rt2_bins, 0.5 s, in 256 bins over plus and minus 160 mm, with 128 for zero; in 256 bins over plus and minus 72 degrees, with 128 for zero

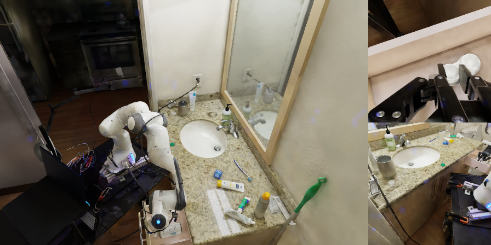R 492 -98 -100, -34 48 -81, 84 53 -4, 24. Camera 1041 -589 1211, -49 58 -64, 76 64 0

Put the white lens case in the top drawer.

0 128 128 128 128 128 128 129
